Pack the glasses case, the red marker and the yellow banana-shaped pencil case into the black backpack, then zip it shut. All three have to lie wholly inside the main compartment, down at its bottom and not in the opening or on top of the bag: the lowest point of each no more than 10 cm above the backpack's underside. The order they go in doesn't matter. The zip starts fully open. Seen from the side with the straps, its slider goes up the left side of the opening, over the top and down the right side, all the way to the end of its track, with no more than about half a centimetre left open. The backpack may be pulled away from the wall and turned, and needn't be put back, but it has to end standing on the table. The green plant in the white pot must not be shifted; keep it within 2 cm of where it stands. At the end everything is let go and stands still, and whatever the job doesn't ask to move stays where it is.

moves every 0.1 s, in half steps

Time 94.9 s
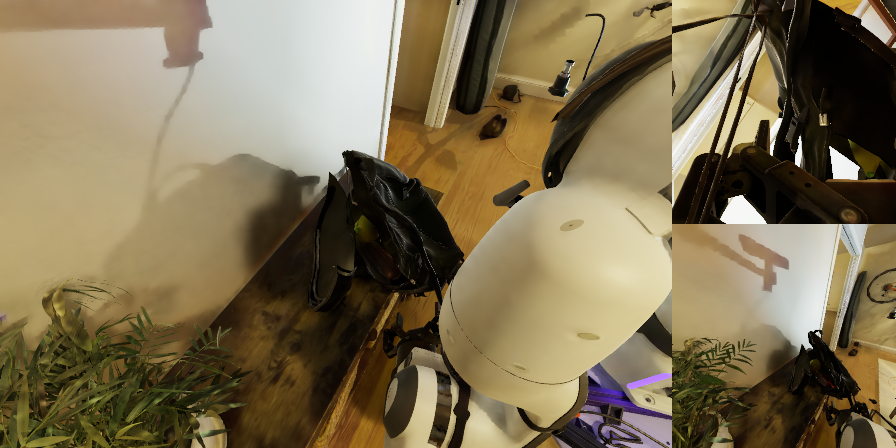C549 R550665333524530592418558502087e562528285

R499502496
hold
hold
hold
hold
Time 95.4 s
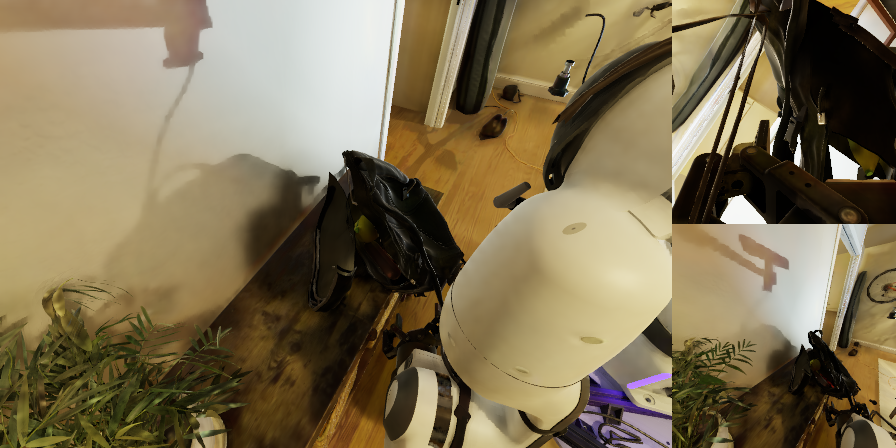C549 R550665332524530592418557502087e563528284

R507506518500494500460
R512512537500486500460
R521518553500482500460
R528522560498480500460
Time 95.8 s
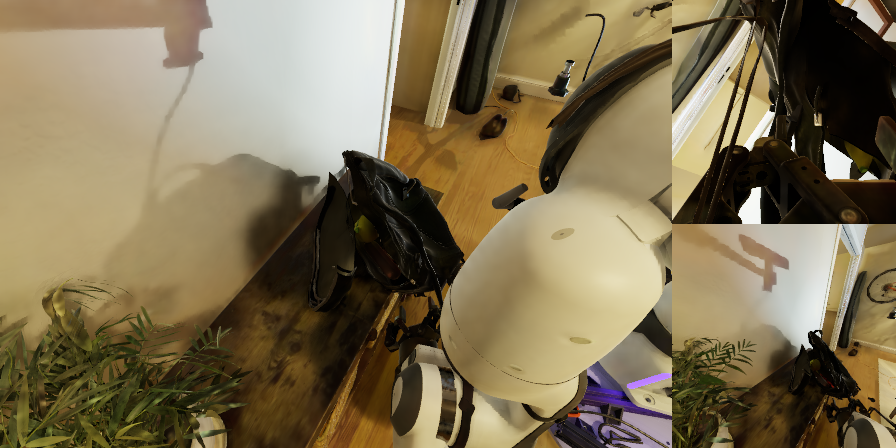C549 R550666337517529594418557497061e562529284

R525516543498486500460
R522514537496488499463
R517512530496488499473
R515510529496488499482
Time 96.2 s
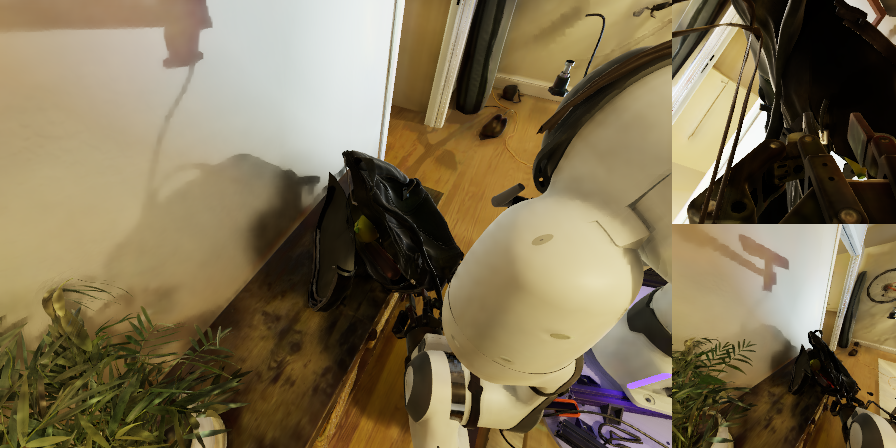C549 R552669343510529595419558492024e561530285

R514506523496492499491
R515506519
R511506516
R509506516
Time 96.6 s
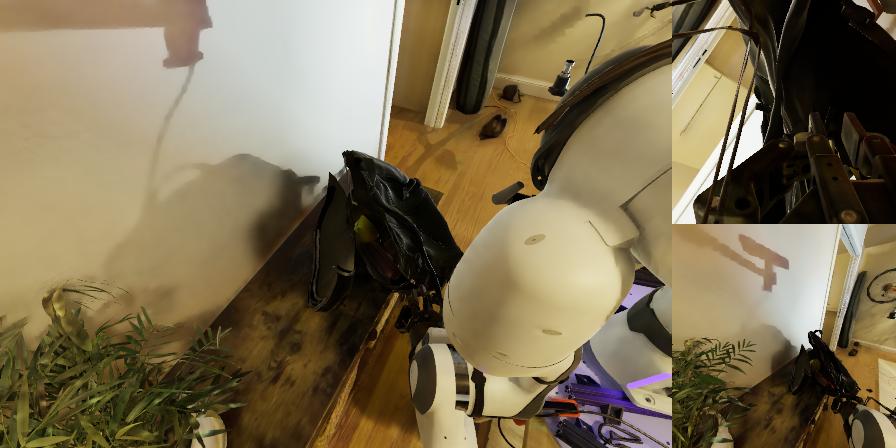C549 R553669346508528596419558489019e561531286

R509508518
R511510520
R511510520
R511508516
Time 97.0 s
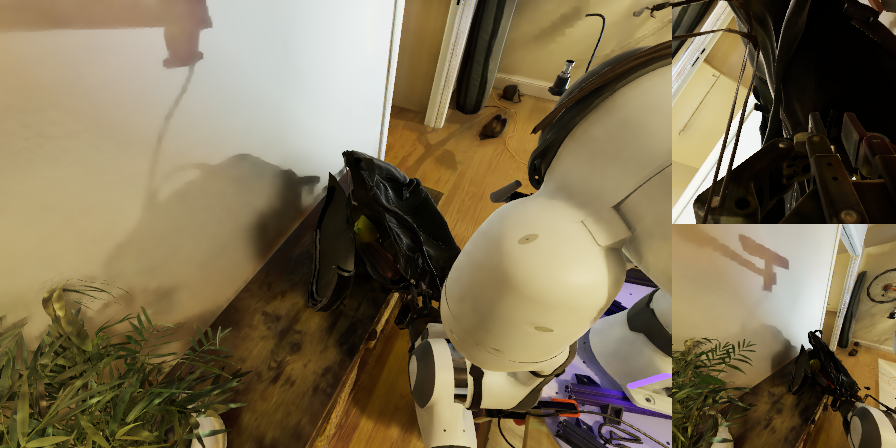C549 R553670349507528596419558489019e561531286

R510508510
R509506506
R509504506
R509504506
R509504506
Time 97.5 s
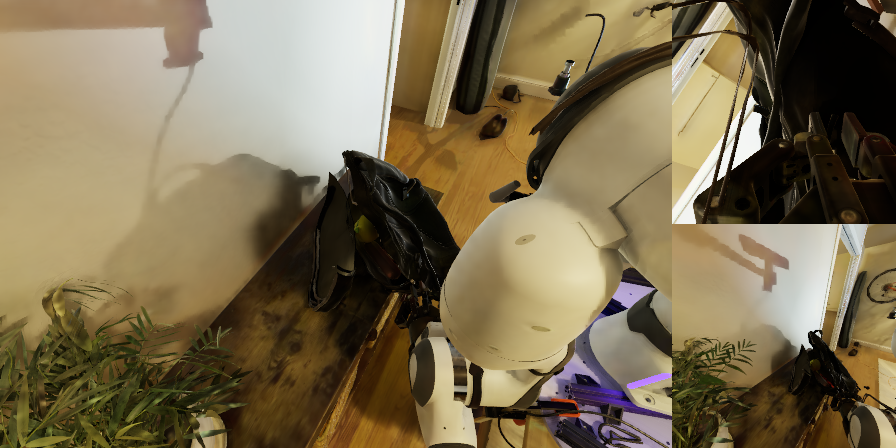C549 R554670349507529596419558489019e561532286

R509502506
R507500505
R505498505
R501498504
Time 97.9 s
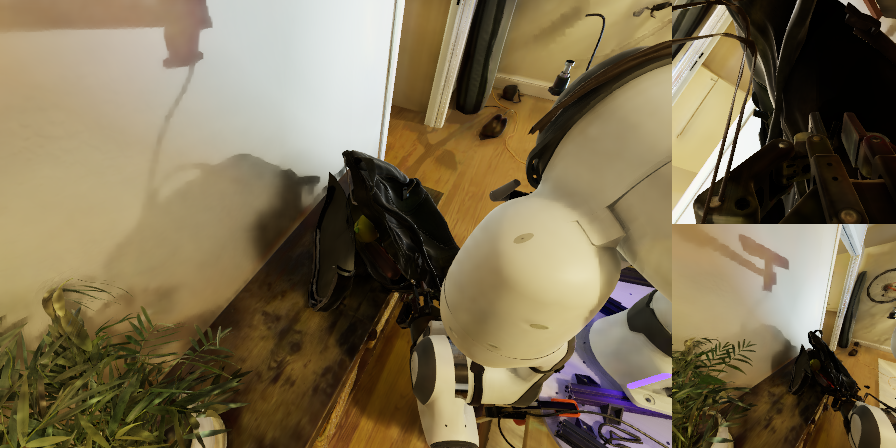C549 R554671349507530595419558488019e561532286

R501496504
R499496504
R499496504
R499496504
R499496504
R499496504
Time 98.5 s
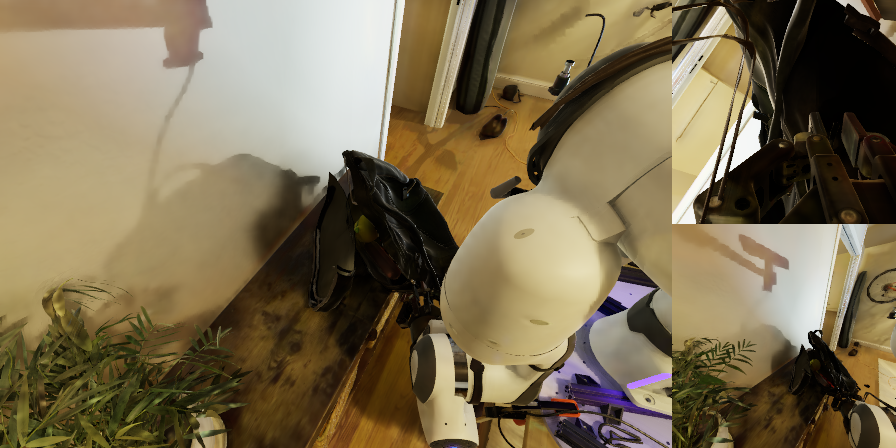C549 R555671349508531595419557488019e561531287

R499496504
R499496504
R499496504502500500480
R499496504502500500480
R500496502502500500483
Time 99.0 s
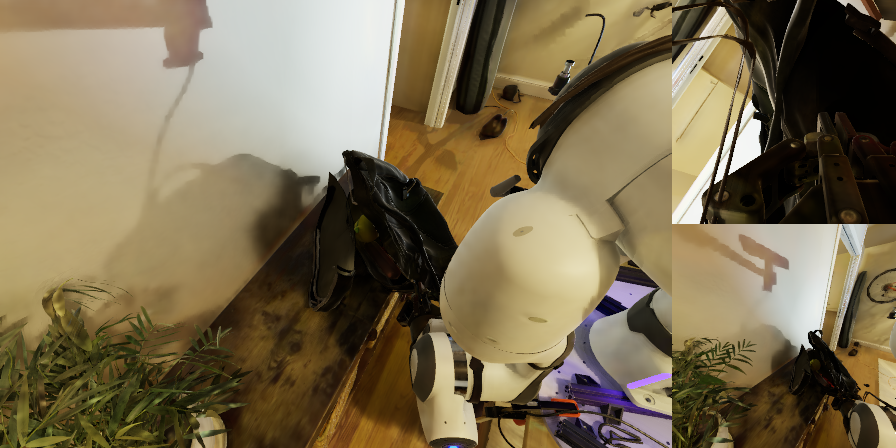C549 R555671350508531595419557488007e561531287

R500496500502500500492
R498496500502500500493
R498496500502500500493
R498496500
R498496500
R498496500
R498496500
R498496500
R498496500
R498496500
R498496500
R498496500
R498496500
R498496500
R498496500
R495486495496502501493
R491478492493504503493
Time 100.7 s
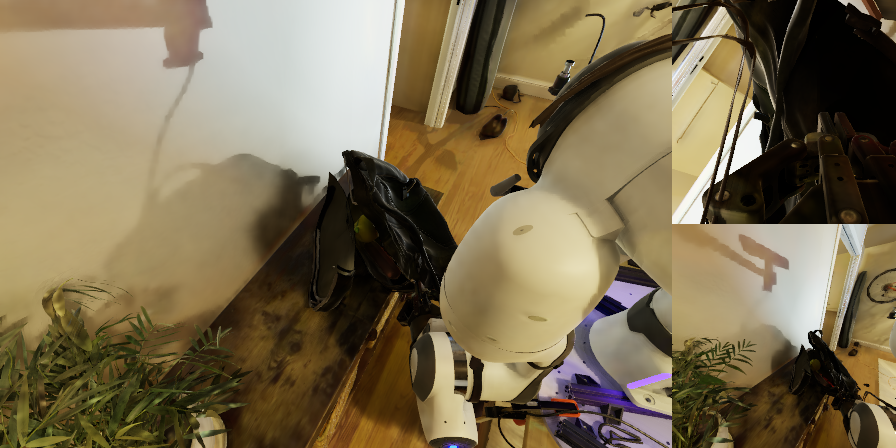C549 R555671350508531595419557488006e561530288

R484466487485508503493
R481456482479512504493
R478450478473514503494
R476444475467516500494
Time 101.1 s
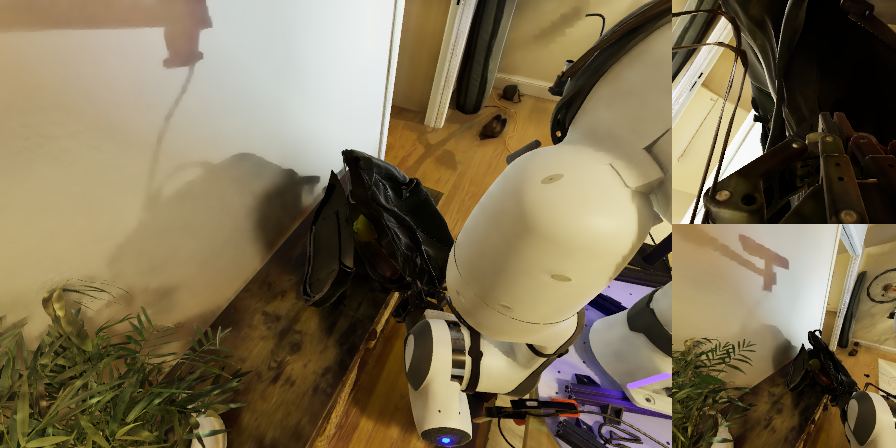C549 R551667349511538592416553488005e564523291

R476440475465516500494
R476436473465518500494
R476434475466516498494
R478432478468516498494
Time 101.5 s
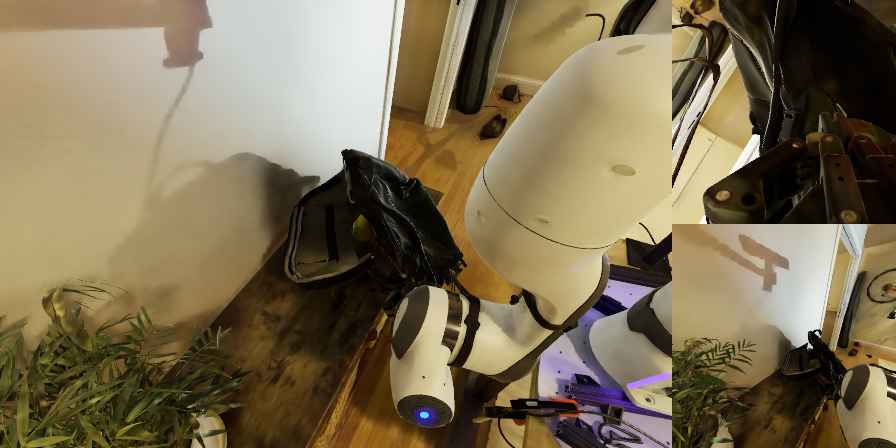C549 R547659346518552583414550487005e571512297

R477432480468516496494
R479434482468516496494
R479434484466516496494
R478436486464516495494
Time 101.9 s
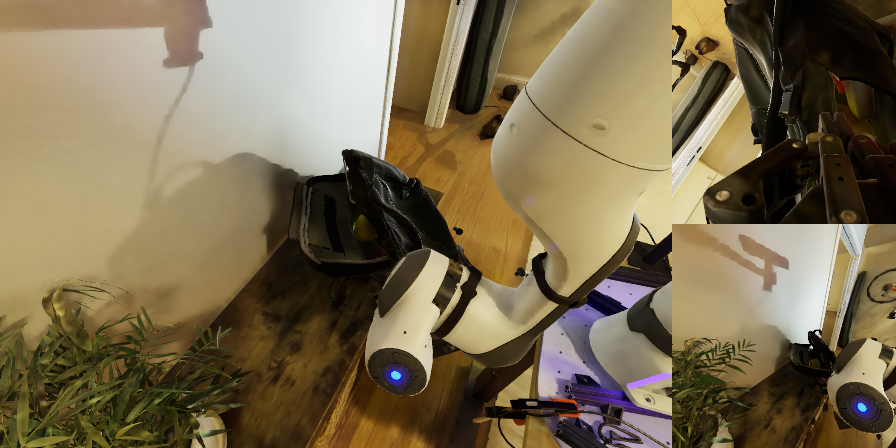C549 R542651344525563573413548488005e579503301

R476436487462516495494
R474438489462516495494
R469440490462518495494
R465442492460518497494
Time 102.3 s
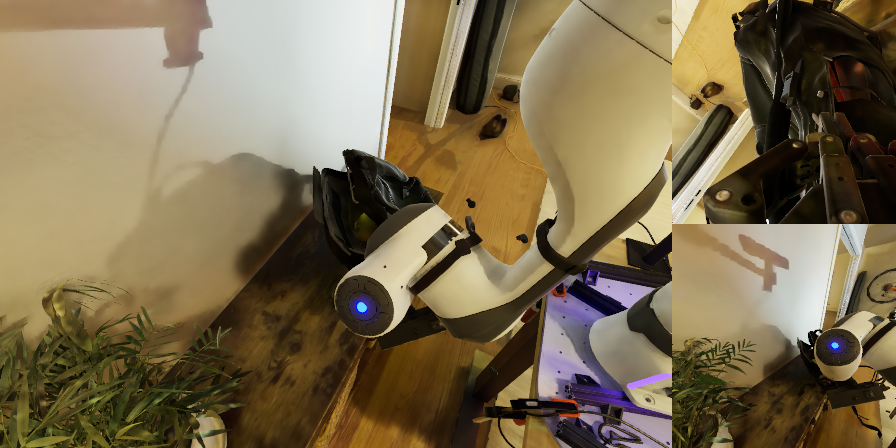C549 R540642343534574558413548489005e587496305

R462444495460518497494
R462444497460516495494
R461442501461520493494
R461442503463522491494
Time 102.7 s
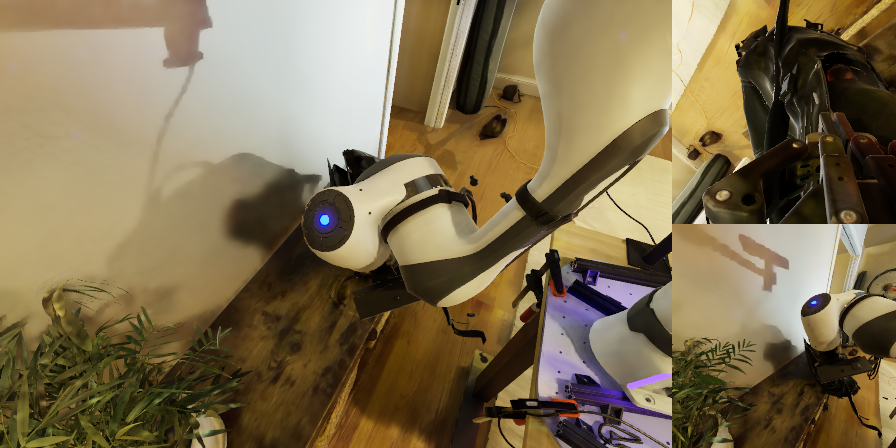C549 R536636344539582541412547490005e592494308

R462442507464526487494
R462446507464526487494
R460450509462526485494
R457456510462526485494
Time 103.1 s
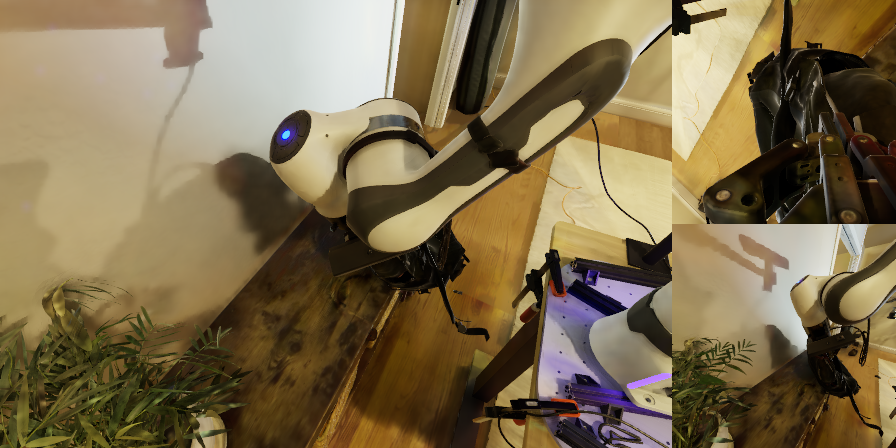C549 R532625347548586518413549496005e592494312

R453462512460526485494
R451464513458526484494
R458478507468518488494
R465492500479508492495
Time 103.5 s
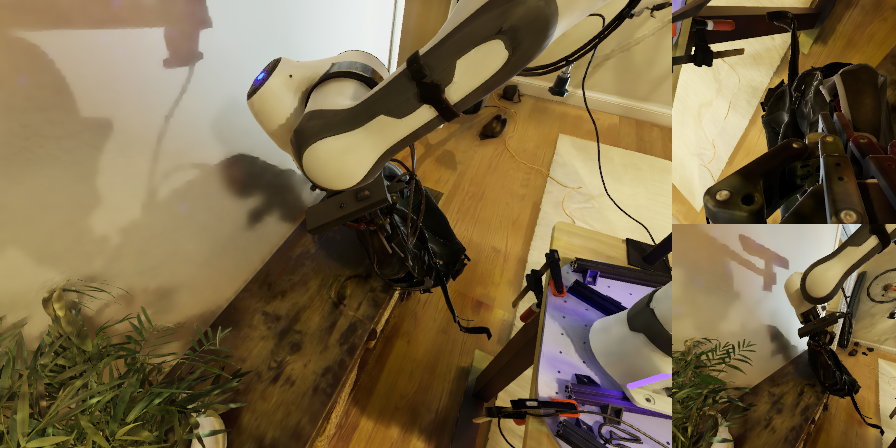C549 R528619350554584498416554499005e588498317

R473504493487502495494
R478510488492498499495
R478512486492498499494
R478512486492498501494
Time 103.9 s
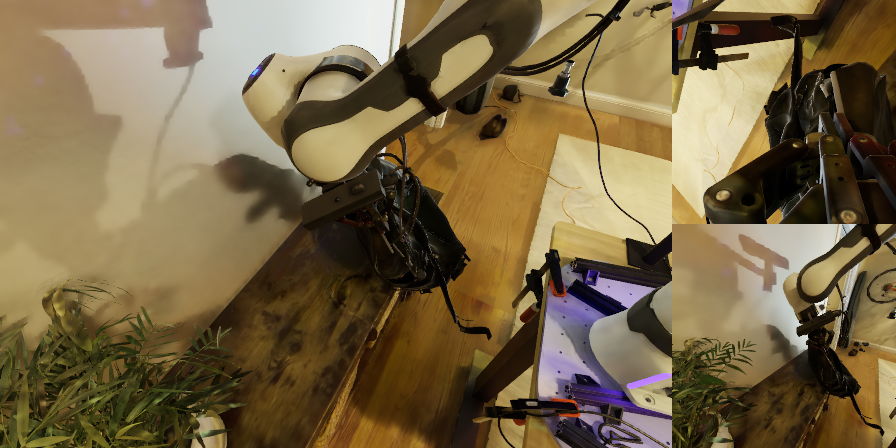C549 R528618350555583496417555499005e587499318

R478512486494498501494
R480512488494498501494
R484510489
R489508492
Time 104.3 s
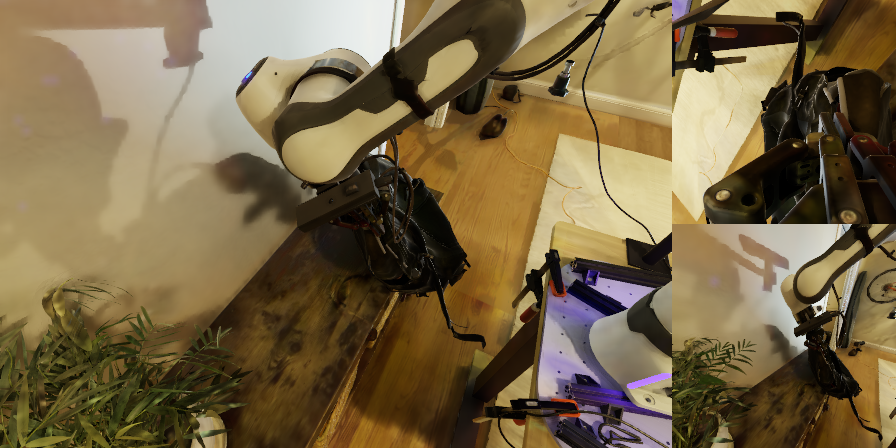C549 R525619349555583494417555497005e585501319

R495504495
hold
hold
R504498499
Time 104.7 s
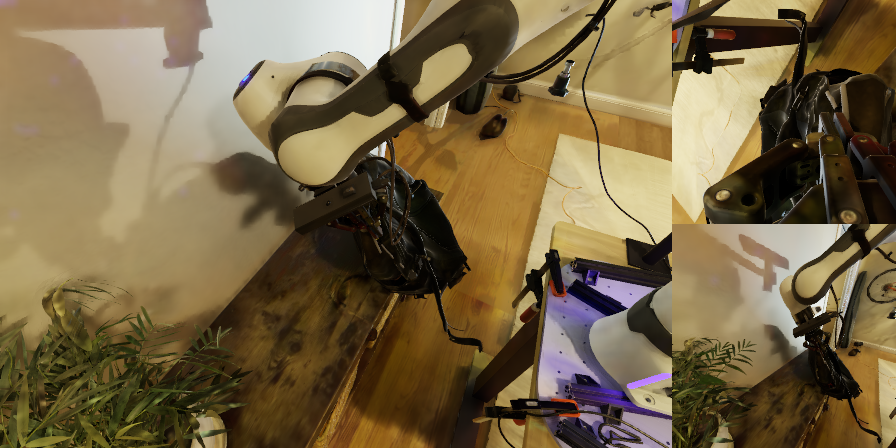C549 R525620349555583494417555496005e584502319

R504498499
R504496501502500502514
R502494502502500502513
R500496502514492503513
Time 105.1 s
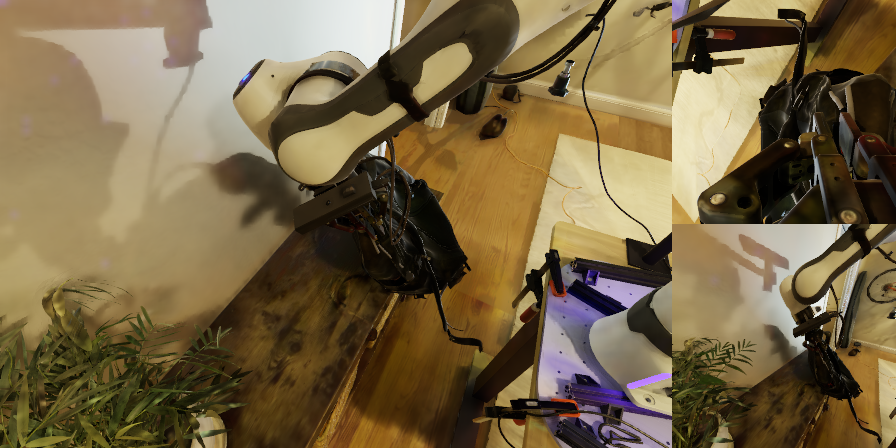C549 R524619349555583494417555496016e584501319

R499500504526484503505
R501504504538476501500
R503506505548470503500
R503506505554468506500
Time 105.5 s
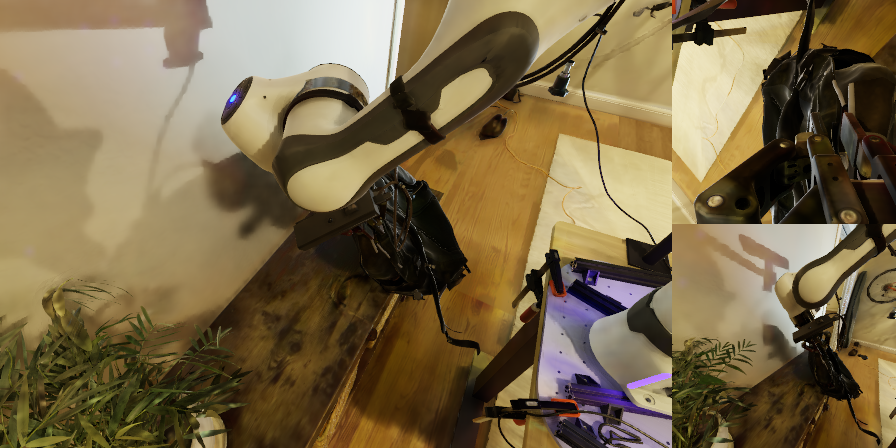C549 R524619349556582512418557495018e584500315

R505504507553468508500
R507504507553468510500
R508500512551470509500
R508498512551468511500
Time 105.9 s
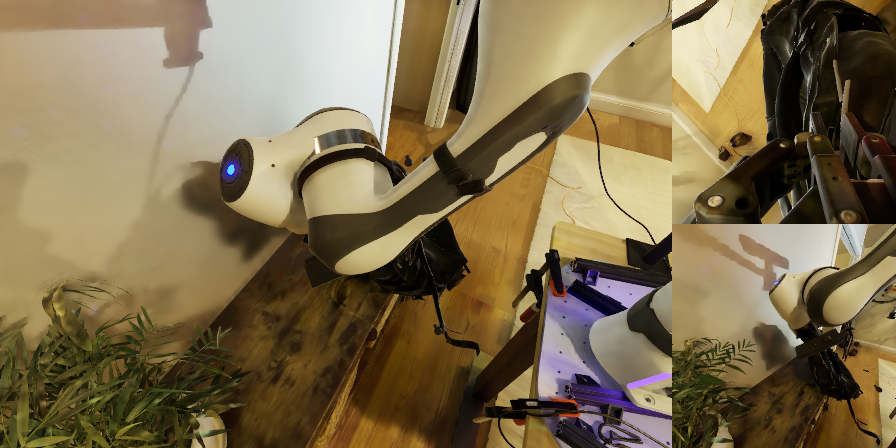C549 R523620349551576540418558496018e585499309

R508496514549468509500
R508492512549468509500
R508490512549468509500
R506488511549468511500
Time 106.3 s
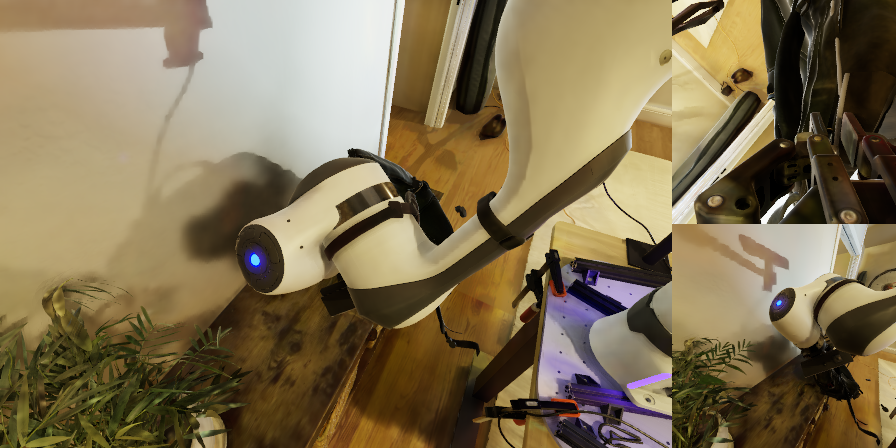C549 R523621349542564564418557496018e585498304

R506486511549468509500
R506486511549466509500
R508484514550468507500
R508484514552468505500
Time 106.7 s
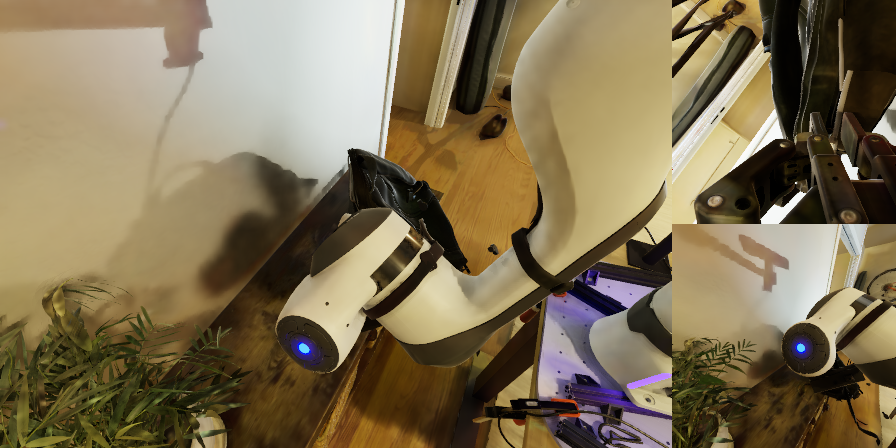C549 R523620350529549582417556496018e584499300

R506484513552468505500
R502484513552468505500
R500484512552468505500
R498484512552466505500
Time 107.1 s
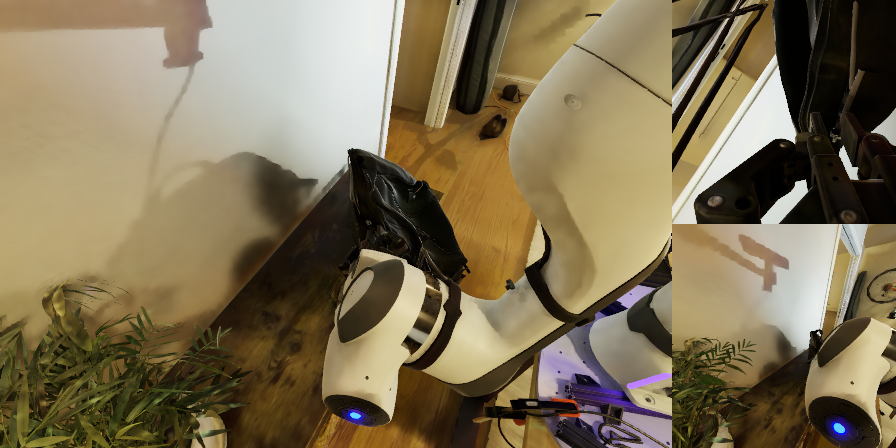C549 R524620350517531594417556496018e581501296

R496484509552466505500
R494484509552464505500
R493484507552464507500
R491486504552464507500
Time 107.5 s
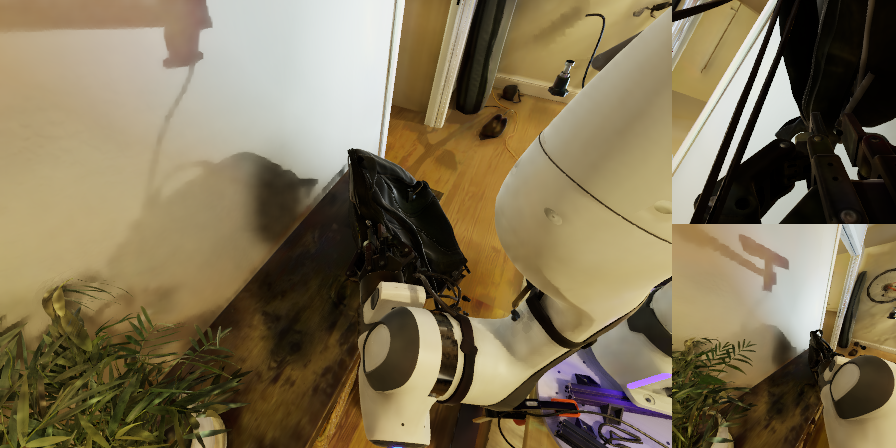C549 R524619351500505600417556497018e575507290

R491486504552464507500
R491486502538472505500
R489488502524480504500
R488486500513486505500
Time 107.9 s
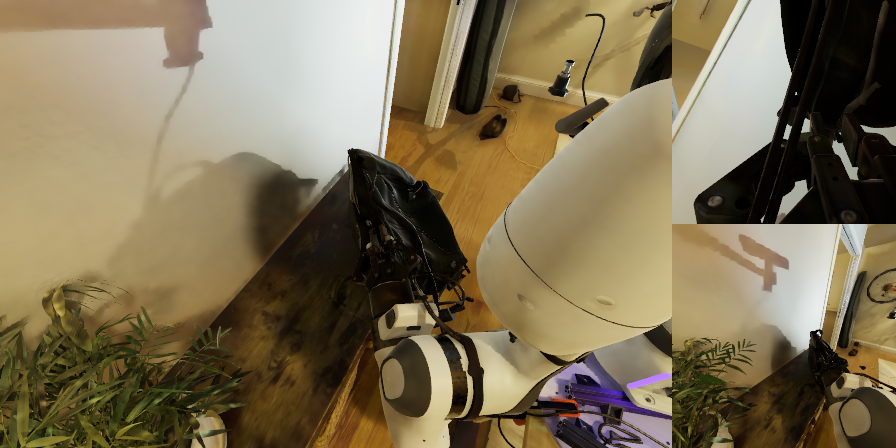C549 R524619351491489599418557499018e571514286

R486482501507488505500
R486480501507490505500
R487482502505490505500
R492486501506492503500
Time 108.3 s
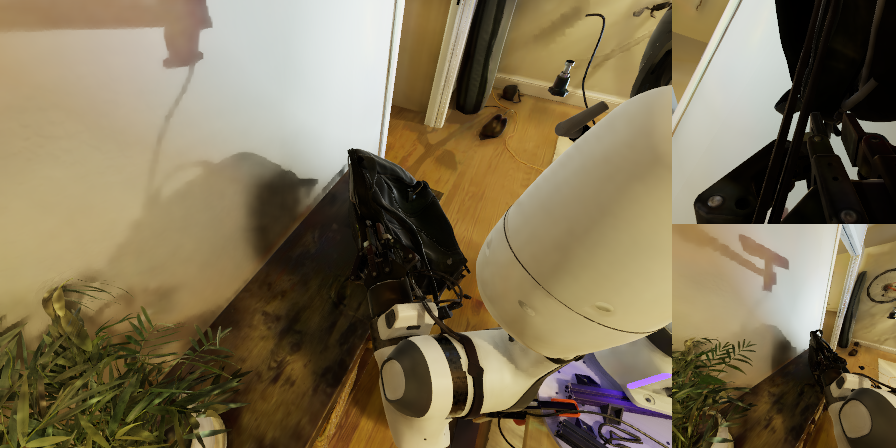C549 R522618352488487598417555497018e571514285

R498490500504494503500
R502494498
R504498499
R504498501
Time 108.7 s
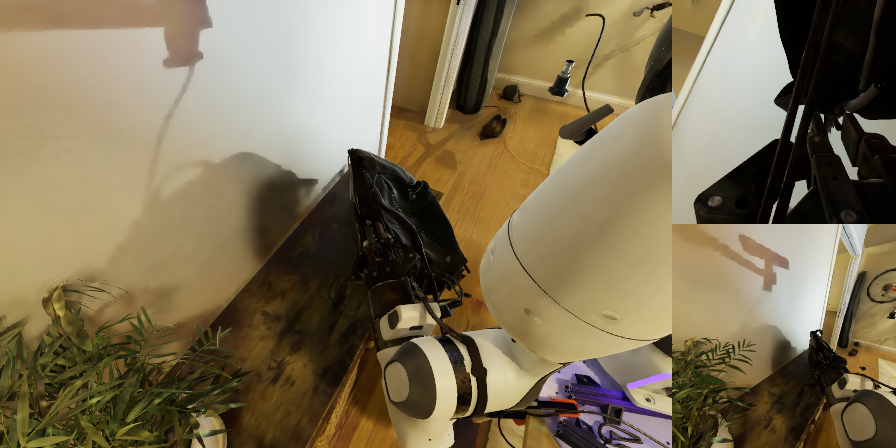C549 R522617351486485598416554496018e571514284

hold
hold
hold
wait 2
R500498500498502500481
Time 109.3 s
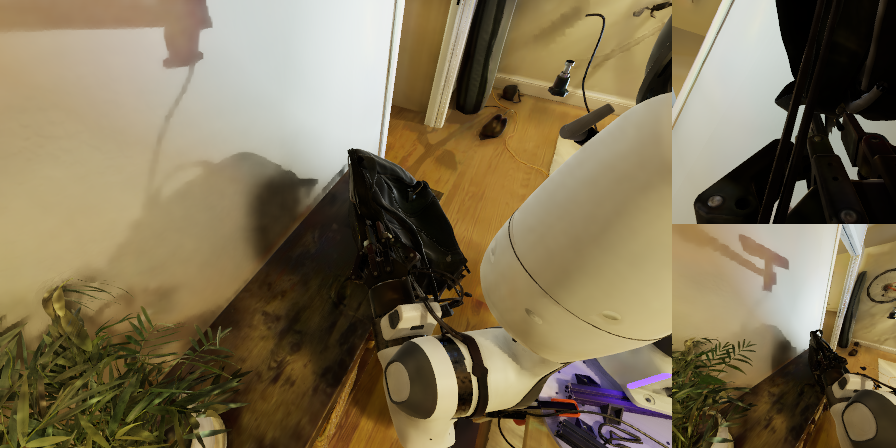C549 R522617351486485598416554496017e571514284

R500500500498502498481
R502500500498502498483
R502502500498502498492
R504502501498502498494
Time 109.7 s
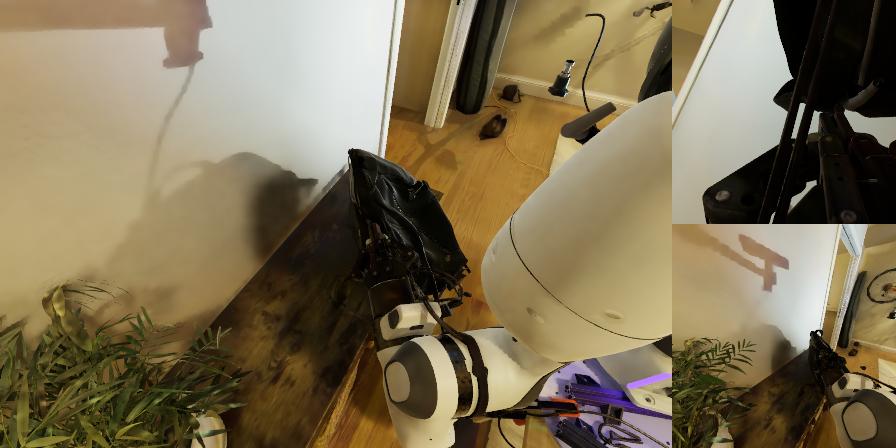C549 R522617351486485598416554496006e571514284

R504502501498502498494
R504502501498502498494
R504502501
R504502501
R504502501
R504502501
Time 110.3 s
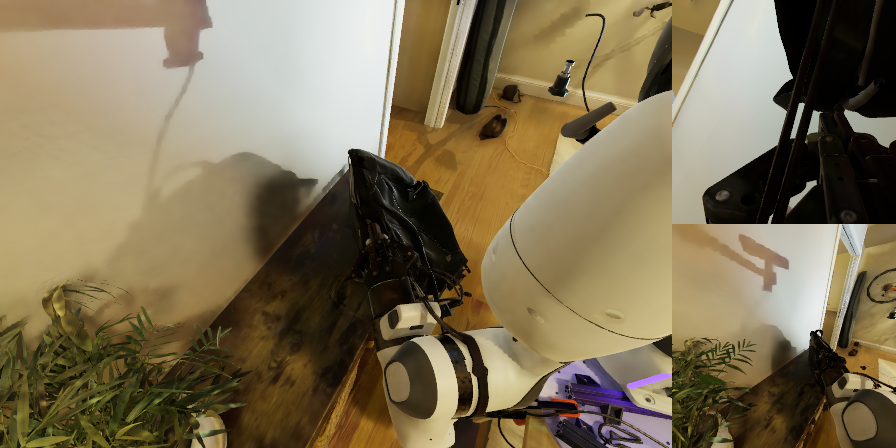C549 R522617351486485598417555496006e571514285

R504502501
R504502501
R499498504491512496494
R497494508483524491494
R492490513478532488494
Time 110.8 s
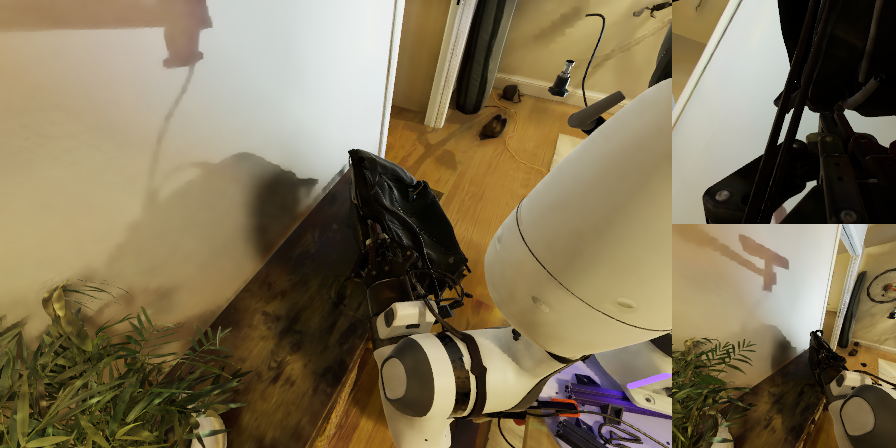C549 R522616351491490599418558498006e572512286

R487486518474536487494
R482484521474538489494
R482484523474538489494
R484486521476538487494
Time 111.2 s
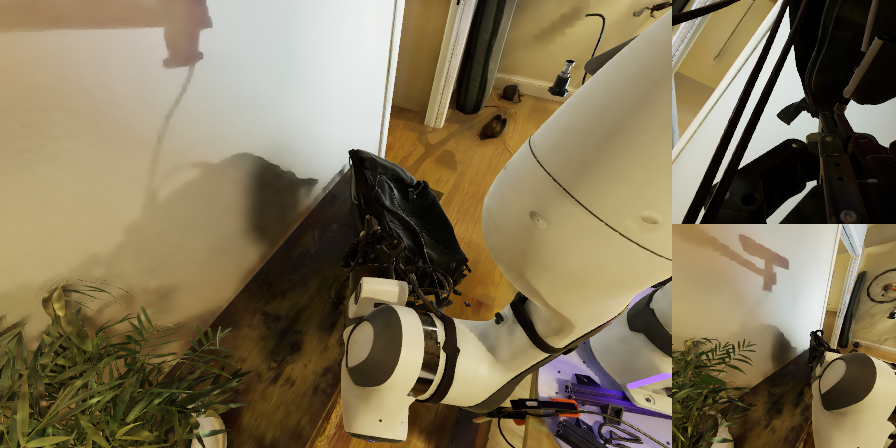C549 R521614353509504600422563504006e575508290

R484488521476538487494
R484490521474536489494
R482490523471534493494
R478486529466530498494
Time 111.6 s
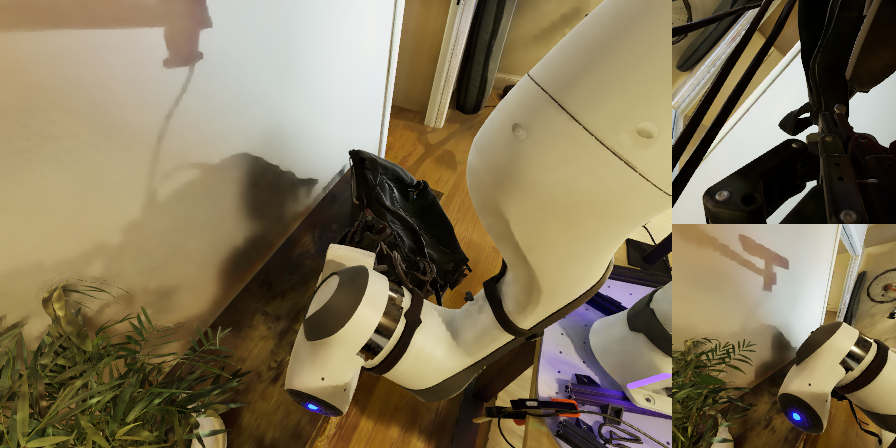C549 R519612356527518595427568508006e576506294

R477484534463526501494
R477482538460522505494
R476482540458518507494
R476484540458518507494
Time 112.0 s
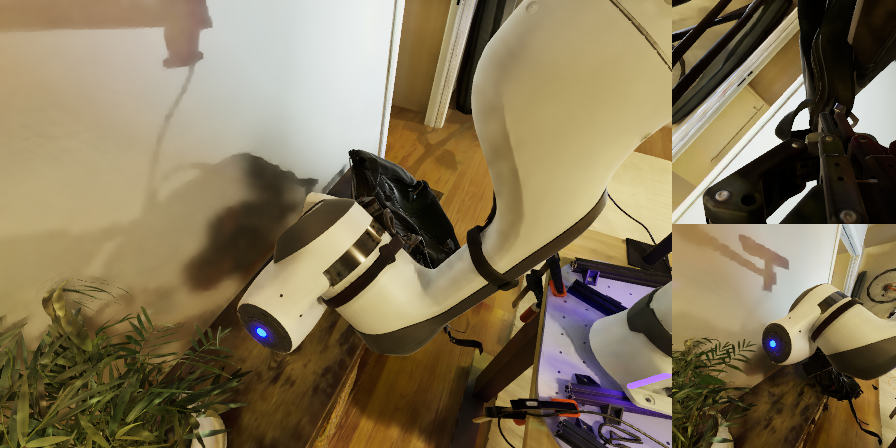C549 R517608360537538585426567502006e580502300

R476484540460516509494
R476486542460516509494
R473486546460514509494
R473486550461512513494
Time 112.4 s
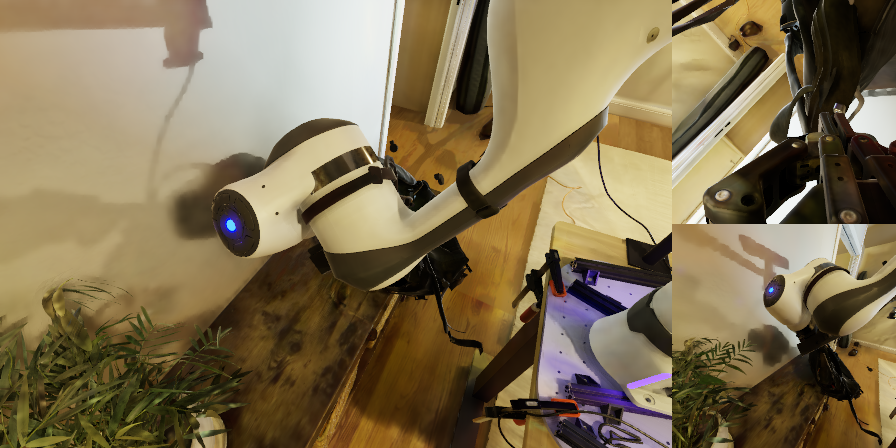C549 R515606366541558570423563494006e585498306

R472486552462508517494
R473488556462508519494
R471490558462508519494
R471494560464508520494
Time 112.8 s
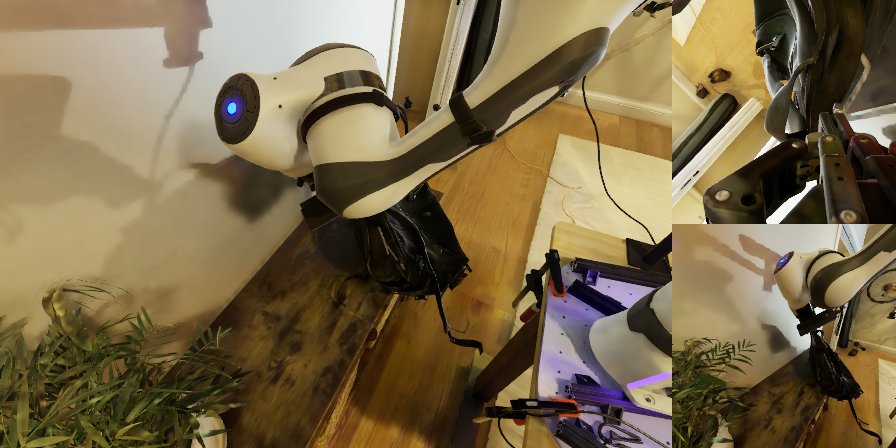C549 R513603373538575554416553486006e590495311

R470496564468508519494
R470498566470508517494
R469502568471508515494
R469504568471508513494
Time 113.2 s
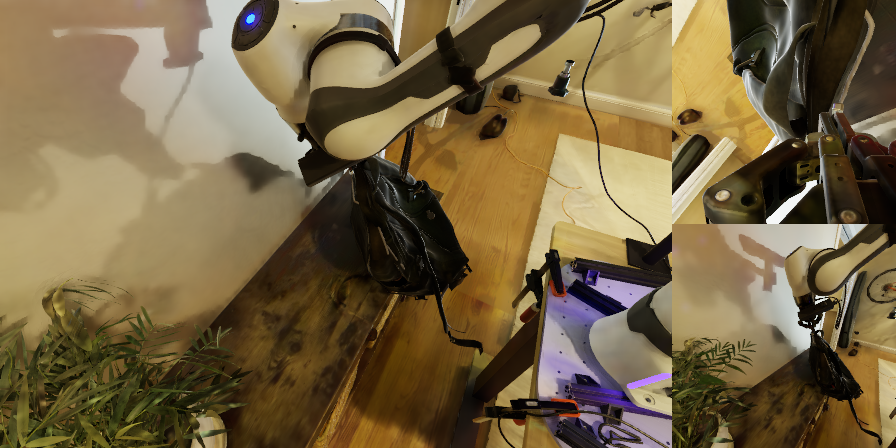C549 R512602381533587537411542481006e592495317

R469508571473510511494
R467512577474510507494
R467516579475510504494
R470516564484506501494
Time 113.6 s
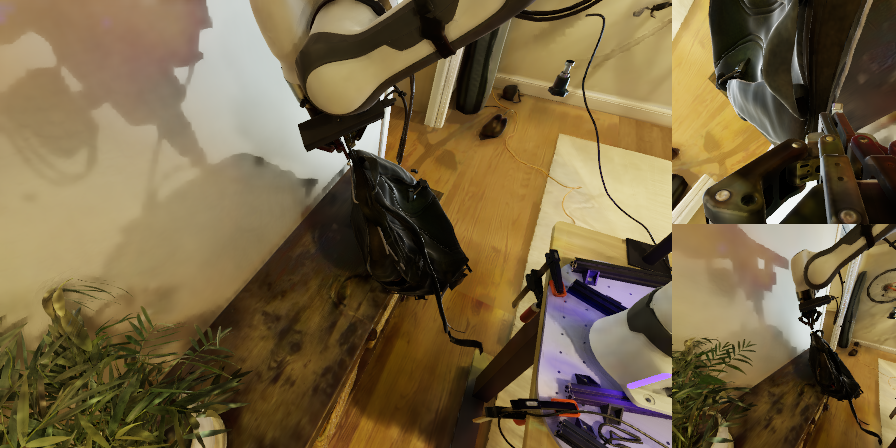C549 R511603389529593522408534480006e591497322

R471518558484496499494
R471518549484488499494
R472520544482486501494
R473518536488490500494
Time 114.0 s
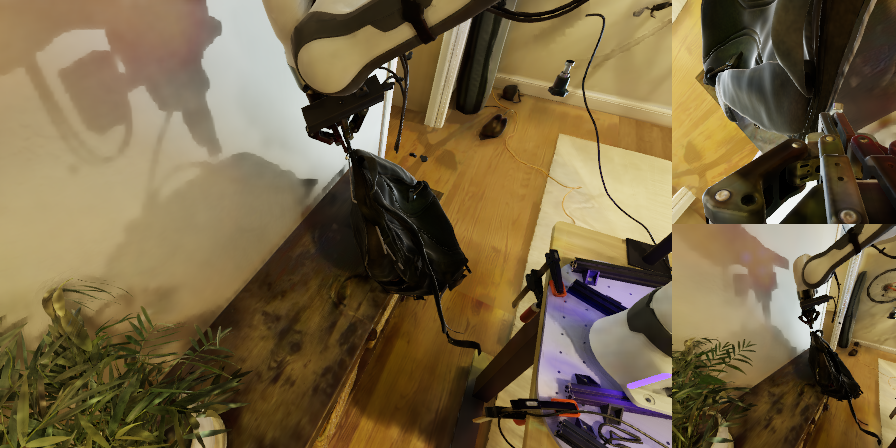C549 R510604395527595515409530473006e589500326

R476520532488490500494
R476520528490492500494
R475520528489492502494
R476520530489492502494
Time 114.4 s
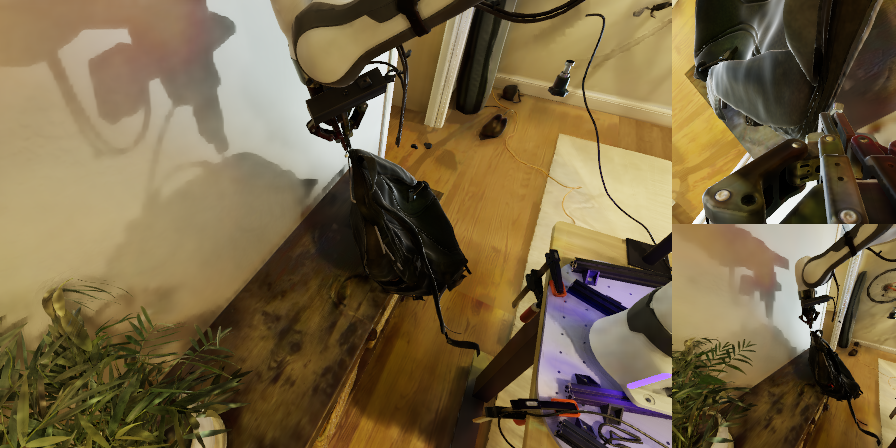C549 R510604398525596511410527466006e589501329

R476522530489492502494
R476524530489492502494
R475522526492494501494
R476520520
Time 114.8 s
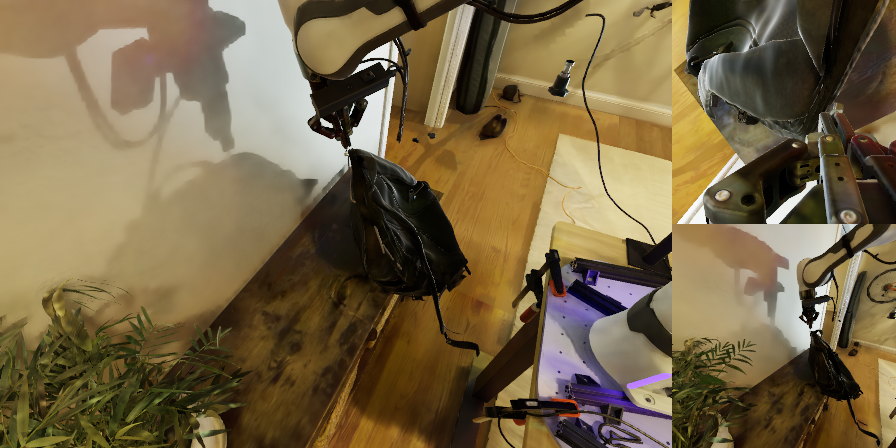C549 R510605400523597508411524461006e589502331

R477518516
R477518512
R478516510
R478516510
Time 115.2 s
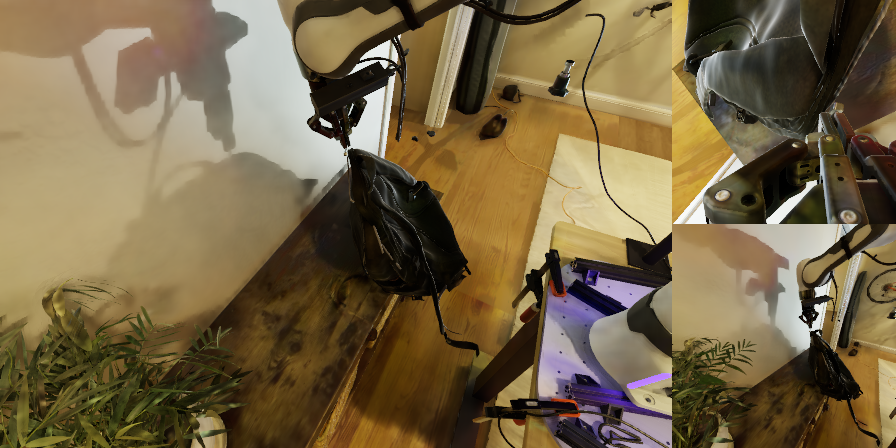C549 R510605401523597507411524461006e588503331

R480516511
R482514509
R489512506
R496510501
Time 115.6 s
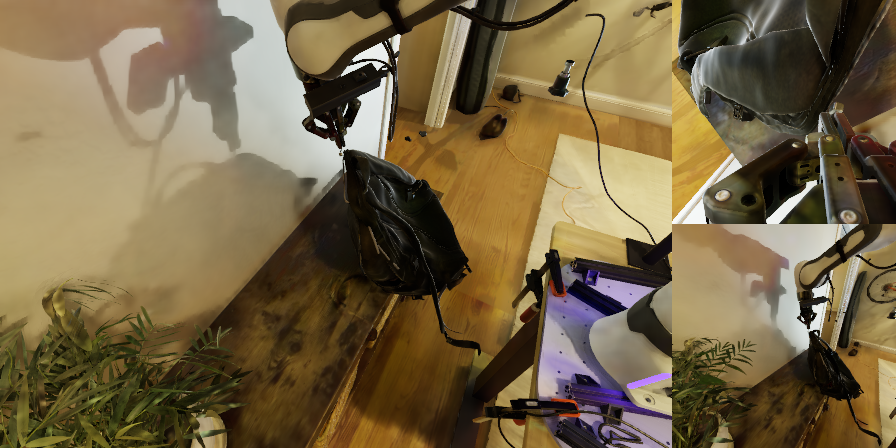C549 R507607403523597507411524461006e586506333

R500506498
R503502496
R505500495
R505500493
R507504507493500503494
R509508520486500508494
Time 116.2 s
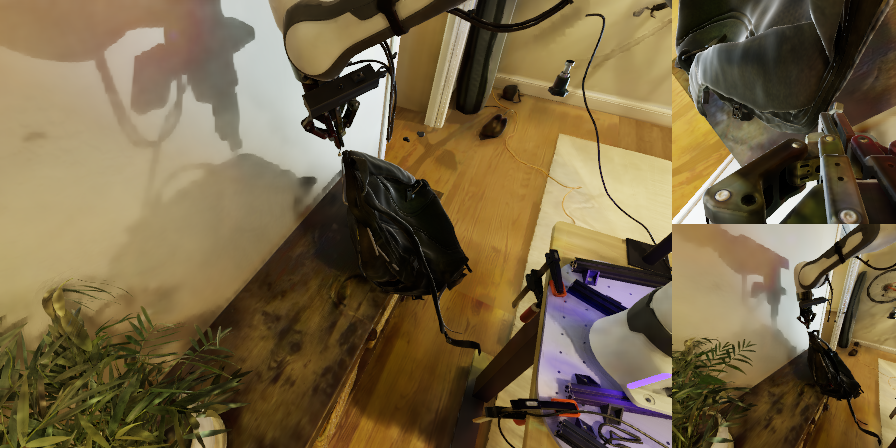C549 R507607403523597506411523461006e586507334

R510516536479500514494
R509522552474498520494
R506530558475492526494
R502536557478486529494
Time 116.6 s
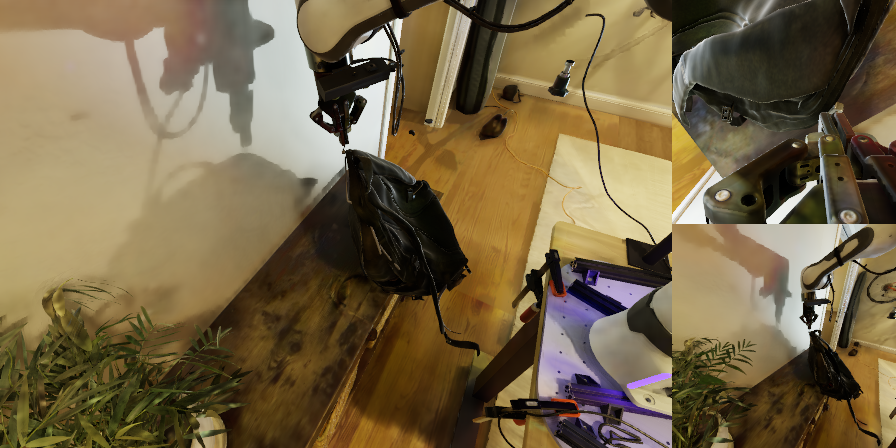C549 R510610410514599493410510458006e588509340

R496540552482482533494
R493544550485482538494
R492546545485488536494
R496548544486494532494
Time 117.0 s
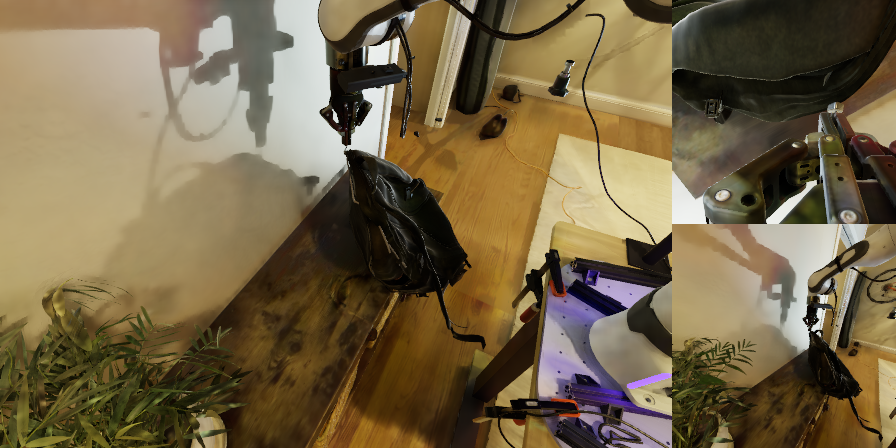C549 R511616416499598482413491452006e592512347

R498548542488500520494
R498548542490502512494
R501550541491500504494
R501552537490500500494
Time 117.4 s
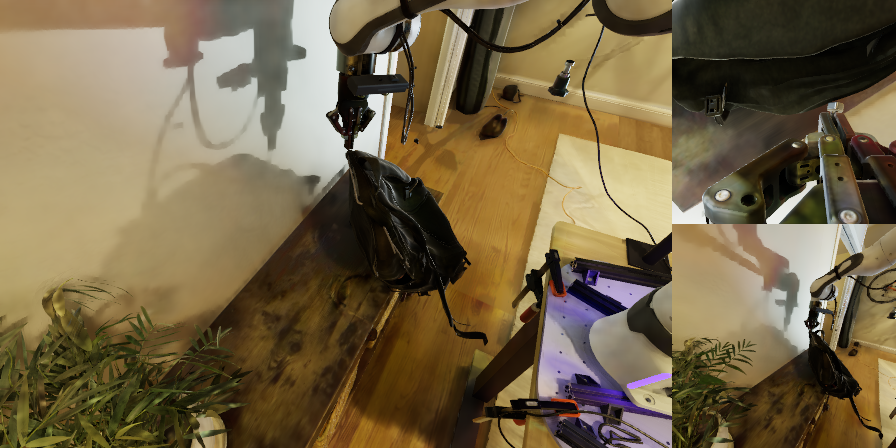C549 R513623422493597476413483454006e593518354

R502552531488500500494
R505552527486498501494
R508554524483498505494
R509554520482498507494
